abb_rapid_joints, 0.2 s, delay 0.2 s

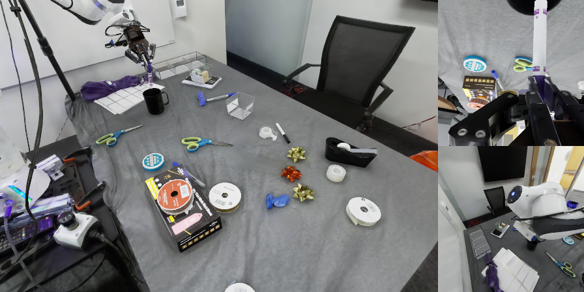R joints 55 30 -24 -97 -21 102 129, 538 210 231, -1 -63 -77, 100 0 -1, 14. Camera 256 -730 615, 40 63 -67, 82 -58 -5
MoveAbsJ [54.6,30.4,-23.9,-97.5,-21.5,102.0,129.0], vmax, fine, tool0;
g_MoveTo 13.9;

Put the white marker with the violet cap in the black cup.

MoveAbsJ [55.6,36.0,-23.6,-97.0,-21.8,103.7,132.8], vmax, fine, tool0;
g_MoveTo 0.0;
